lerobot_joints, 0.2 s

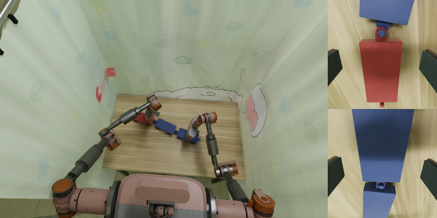R joints 132 -95 -104 -75 14 112 126, 469 -148 102, 4 14 -99, -96 27 0, 78. L joints -139 -99 148 -57 -35 94 51, 567 118 113, 0 1 -100, -98 22 1, 78. Camera 24 -4 1399, 43 3 -90, 8 -100 1
{"right_j1.pos": 132.3, "right_j2.pos": -95.2, "right_j3.pos": -104.2, "right_j4.pos": -75.0, "right_j5.pos": 14.3, "right_j6.pos": 112.4, "right_j7.pos": 126.2, "right_grip.pos": 100, "left_j1.pos": -139.1, "left_j2.pos": -99.3, "left_j3.pos": 147.6, "left_j4.pos": -57.1, "left_j5.pos": -35.5, "left_j6.pos": 94.0, "left_j7.pos": 51.1, "left_grip.pos": 100}

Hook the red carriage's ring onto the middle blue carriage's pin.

{"done": true}
